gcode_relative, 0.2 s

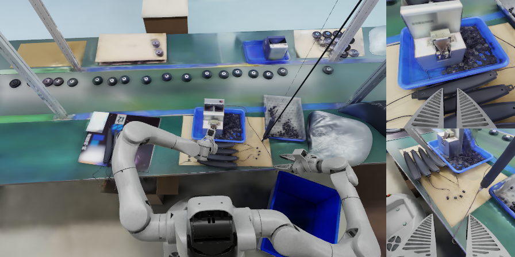R 364 -428 100, 40 49 -77, 77 -64 0, 69. L 502 -66 74, 48 -20 -85, -36 -93 1, 25. Camera -95 39 1341, 49 0 -87, -4 -100 -2

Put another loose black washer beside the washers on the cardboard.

T1 G91 G1 X0.0 Y0.0 Z0.0 A0.0 B0.0 C0.0 S69.6
T2 G91 G1 X13.0 Y-24.5 Z2.2 A0.3 B0.2 C2.6 S26.1
